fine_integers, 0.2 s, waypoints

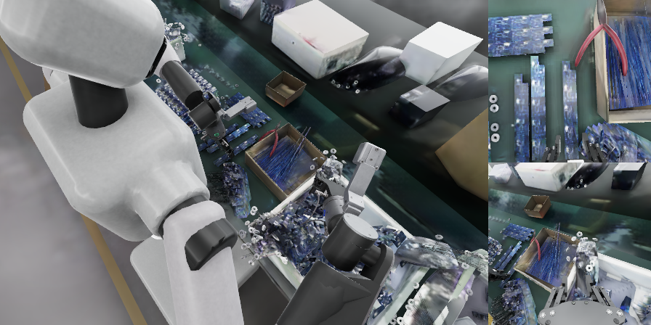R 343 -264 229, 63 45 -64, 40 -89 -22, 31. L 271 77 44, 20 -2 -98, -5 -100 1, 39. Camera -14 -338 807, 34 38 -86, 75 -66 0
34311,-26425,22948,-25123,-4109,-10749,3073,27101,7743,4403,31115,-813,3109,3866

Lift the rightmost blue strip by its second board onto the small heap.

34231,-26440,22893,-25124,-4087,-10728,2999,27344,7856,3203,31095,-1047,2761,3807
